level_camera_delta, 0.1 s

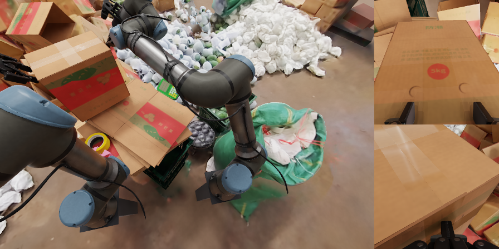R -344 520 703, -69 72 -8, -15 -2 99, 0. L -590 528 490, 42 82 39, -67 -1 75, 70. Camera 1569, 8 87 48, 100 -9 0

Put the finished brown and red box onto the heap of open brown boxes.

R485501500500501501501 L487498507501501501499
